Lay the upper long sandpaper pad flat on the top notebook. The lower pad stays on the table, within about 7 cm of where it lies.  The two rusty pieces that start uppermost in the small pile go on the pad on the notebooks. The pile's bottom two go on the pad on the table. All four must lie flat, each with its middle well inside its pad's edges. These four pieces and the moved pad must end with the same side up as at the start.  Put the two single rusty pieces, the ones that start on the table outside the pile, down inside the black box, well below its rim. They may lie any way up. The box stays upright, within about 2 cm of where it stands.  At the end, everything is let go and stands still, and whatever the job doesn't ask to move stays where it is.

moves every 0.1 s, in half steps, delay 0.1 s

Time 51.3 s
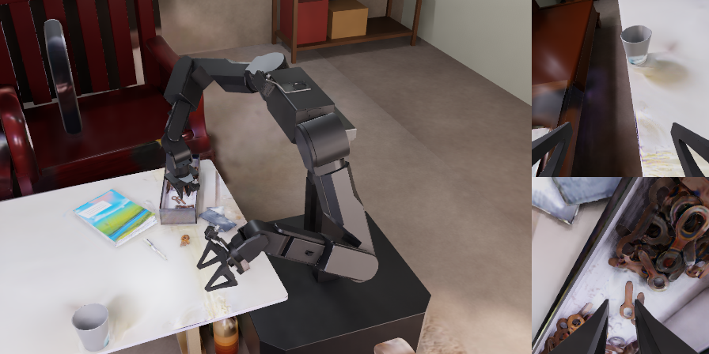C534 R434793655503600502419504442024e436699713 L463760515421553467471515594099e570770538

R513408473498494508540
R532440452499492510540
R550462449500488506540
R557472441499486504530e481518469
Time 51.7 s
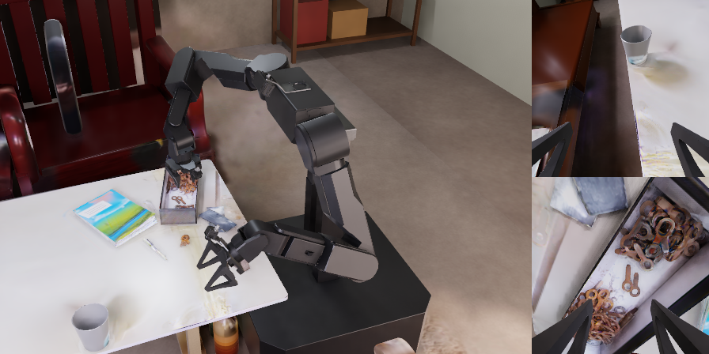C534 R438781649498600504420501440068e435694713 L463760515421553467471515595099e570770538

R558482445501488503518e479524462
R563492442499490502507
R566496444499488502500
R568498446502488501500
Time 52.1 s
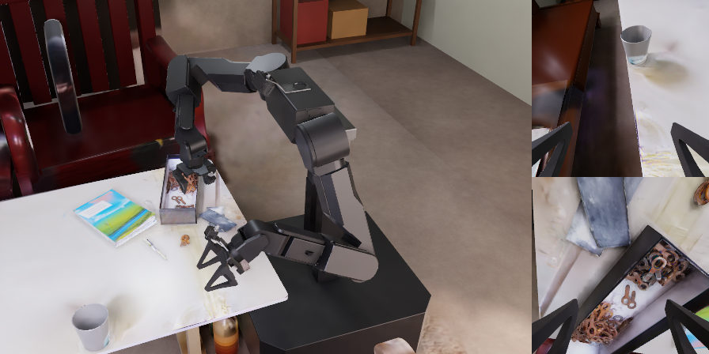C534 R447779639493600507423499436085e431699704 L463760515421553467471515595099e570770538

R569498449503488499500
R566516452502488501500e469522414
R559528460502490501500e472522411
R540524475506488502500
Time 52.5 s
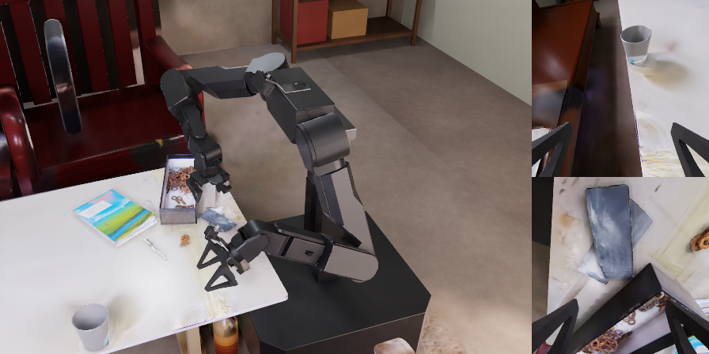C534 R460783630492599509427501432085e426705691 L463760515421553467471515595099e570770538

R518526483501494503500
R511534493
R510538501e499516479
R503530497e495506475
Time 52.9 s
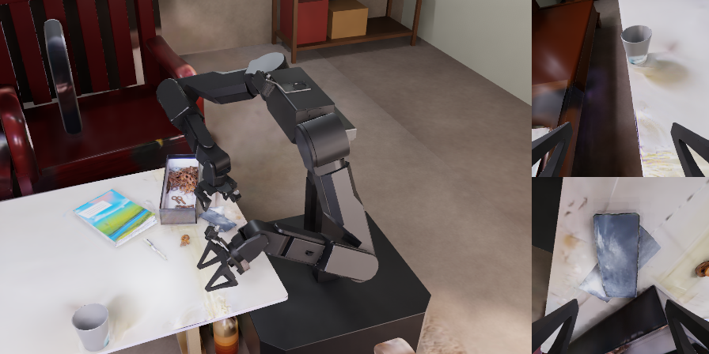C534 R464788628492599509429500430085e424709683 L463760515421553467471515594099e570770538

R495518496
R490514497
R490514499
R494516500
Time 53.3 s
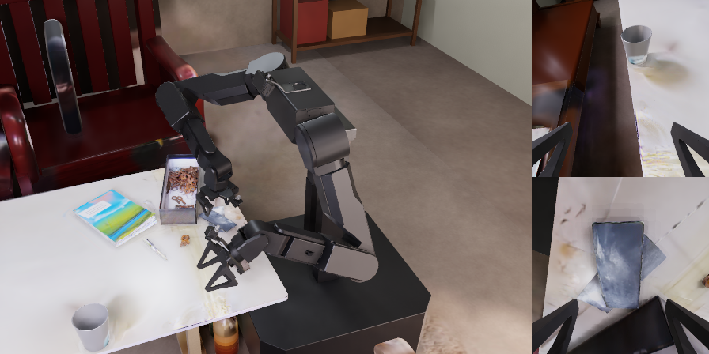C534 R463791627491599509429500429085e424711680 L463760515421553467471515594099e570770538

R497518501
R500518500
R497514501
R498508499
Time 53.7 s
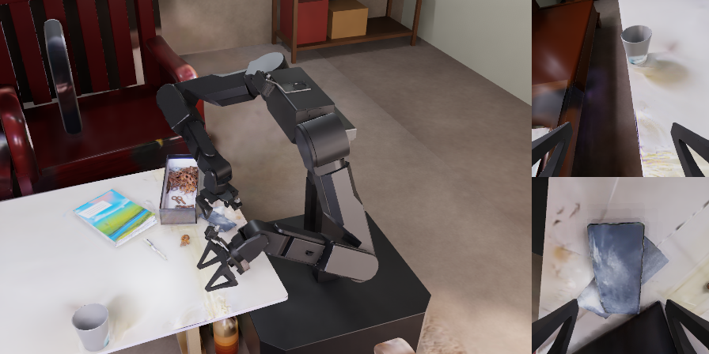C534 R463794627491599509429500430085e424712680 L463760515421553467471515594099e570770538

R496504501
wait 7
R502506501500498500500
R506512502
R506520502503498499500
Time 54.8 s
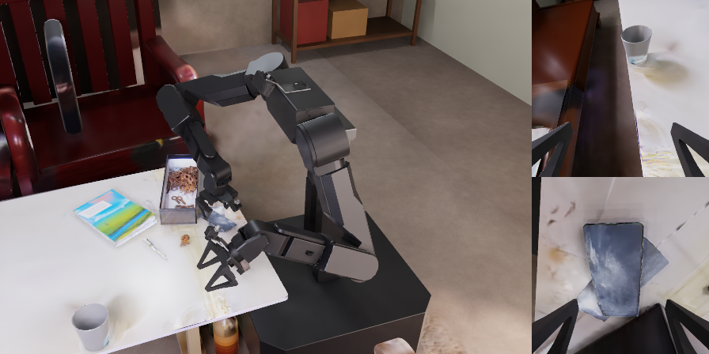C534 R463795627490599509429499429085e425713679 L463760515421553467471515594099e570770538

R507522498
R501518496e508520502
R501514498e508520509
R499512497
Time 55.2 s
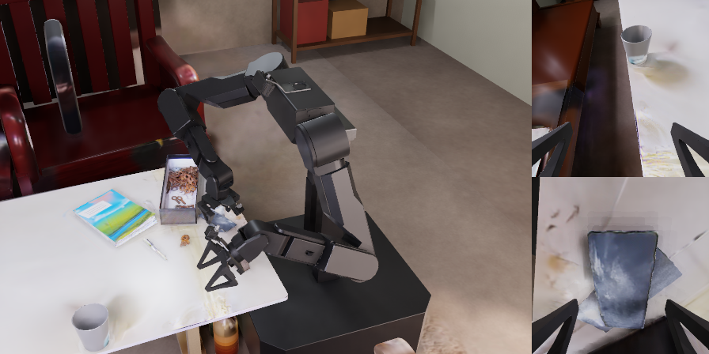C534 R465800628492599511431502428085e425716679 L463760515421553467471515594099e570770538

R491510495
R493508496
R497508497
R495506496
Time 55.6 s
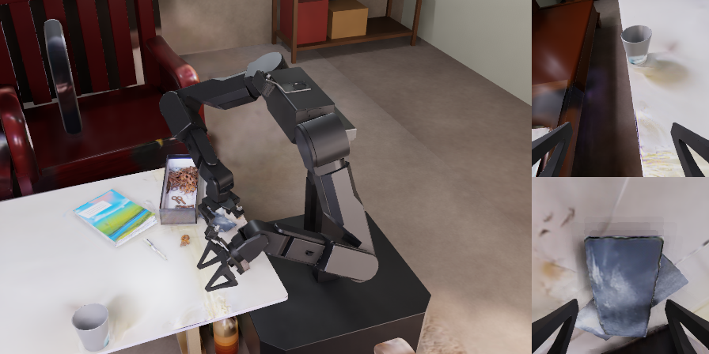C534 R464802628491599511430501428085e426719679 L463760515421553467471515594099e570770538

R496504499
R497500497e504506508
hold
R497498495
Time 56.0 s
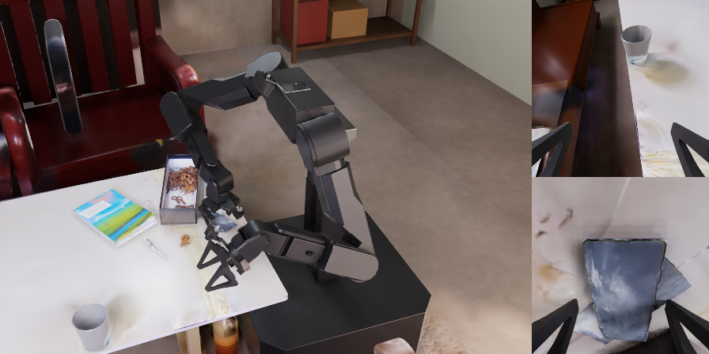C534 R465803628491599510430501428085e427719679 L463760515421553467471515594099e570770538

R495498496
R494498498
R494498498
hold
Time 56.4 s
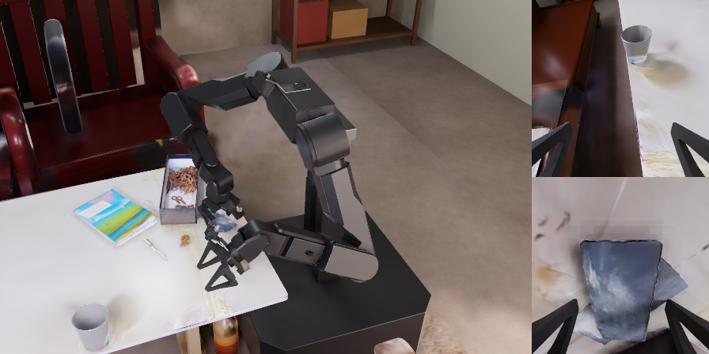C534 R464802627491599510430501428085e427720679 L463760515421553467471515594099e570770538

hold
R499500502500500500495
R499500502500500500495
R499500502500500500490
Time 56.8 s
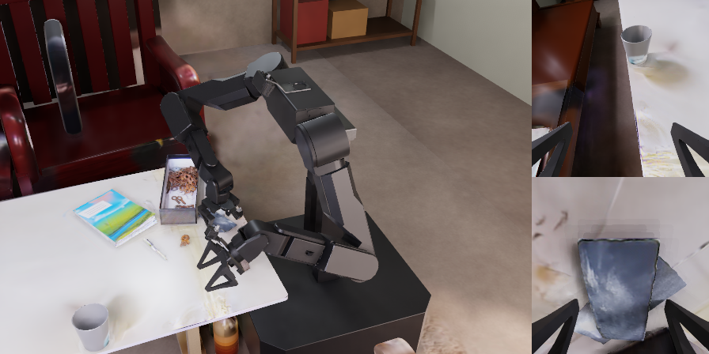C534 R464802627491599510430501428080e427720679 L463760515421553467471515594099e570770538

R500500500500500500490
R500498500500498500490
R500500500498498499490
R501500498497500501490
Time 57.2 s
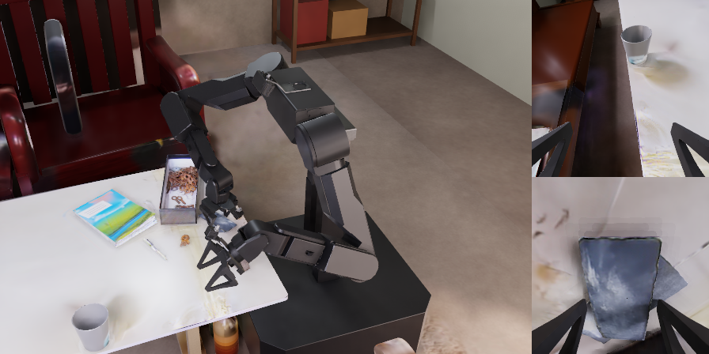C534 R464802627491599509431500428065e427720680 L463760515421553467471515594099e570770538

R502498501500500500490
R504498499500500500490
R502500501500500500490
R503500499500500500490
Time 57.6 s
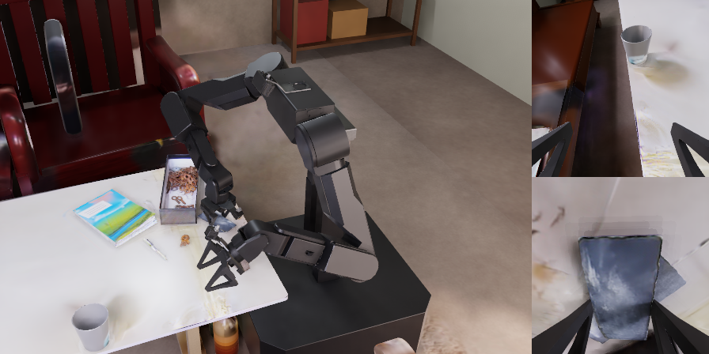C534 R464802627490599509430500428056e427720680 L463760515421553467471515594099e570770538

R503500499500500500495
R503500499500500500495
R503488499500500500495
R503478499500498500505
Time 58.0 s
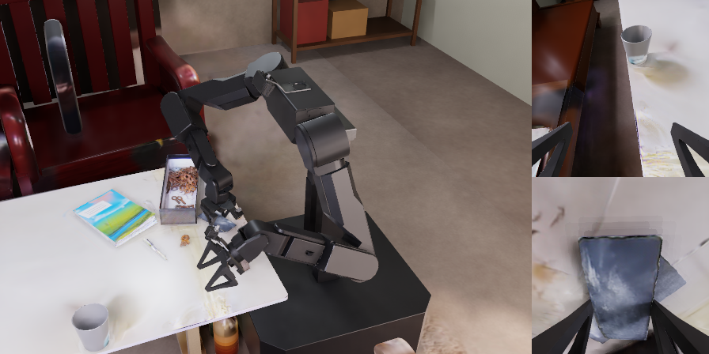C534 R464802628490599510430500428056e427720680 L463760515421553467471515594099e570770538

R503474497
R497474497
R489480496
R486486498
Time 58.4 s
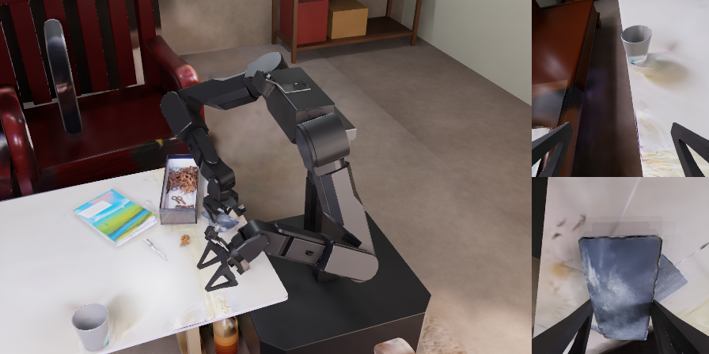C534 R466799627491599510431501428056e427719680 L463760515421553467471515594099e570770538

R488490498
R490490499
R490492499
R490492499
R490494499
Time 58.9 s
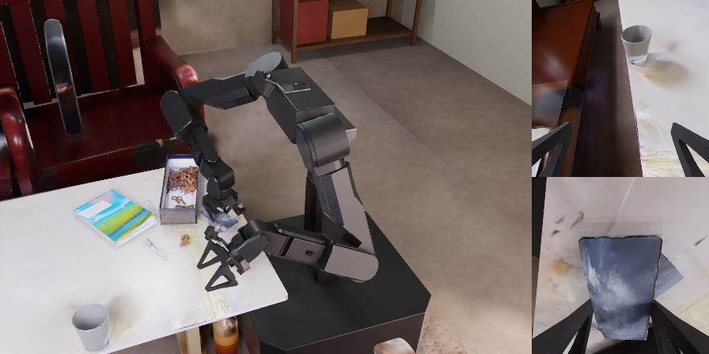C534 R465799627491599510431500428056e426718680 L463760515421553467471515594099e570770538

R496496499
hold
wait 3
R504470499500502500500
R508442501
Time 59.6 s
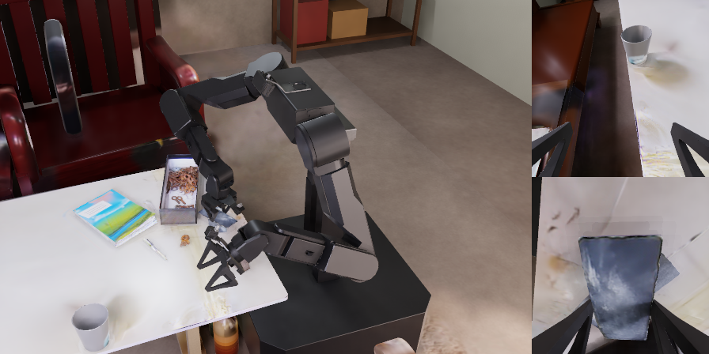C534 R465797628491599511430502429056e426716681 L463760515421553467471515594099e570770538

R512406495496502501500
R513390498
R486388498496504501500e480396504
R458396499496508501500e482372511
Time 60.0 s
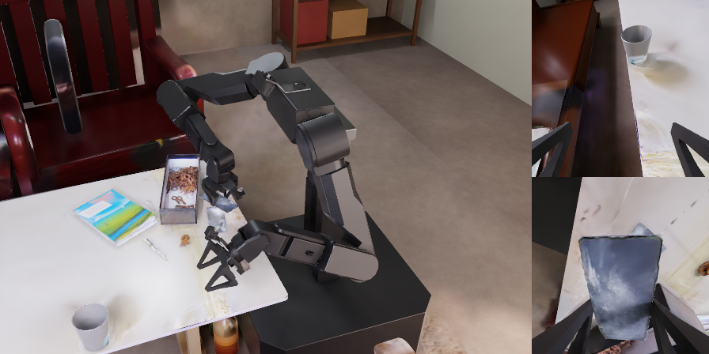C534 R466777628494599510427502432056e424705683 L463760515421553467471515594099e570770538

R425434503500510506500
R426476508501514503500
R422498506502518501500
R435496500501514504500e503452505
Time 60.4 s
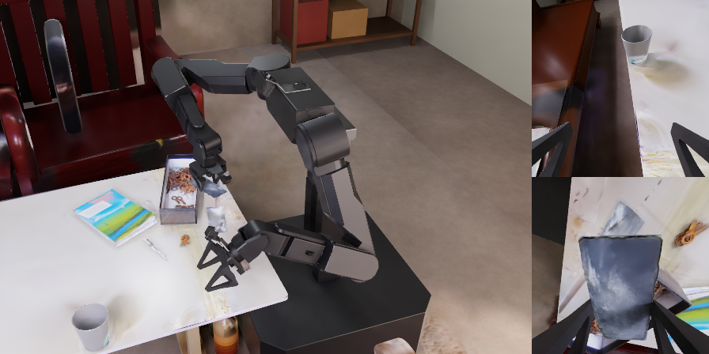C534 R454768629493599511423502436056e423689687 L463760515422553467471515594099e570770538

R433498499501512504500e502452501
R430504507504510501500
R416508506503516503500
R434506508503514503500
